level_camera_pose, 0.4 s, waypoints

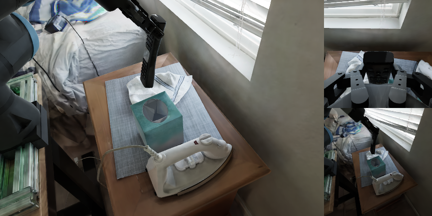R -52 243 480, 52 82 24, 40 2 -92, 47. Camera 554, -9 74 67, 99 12 0
R487561370552582524540502408047

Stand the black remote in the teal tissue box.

R494564349552582524540501408006
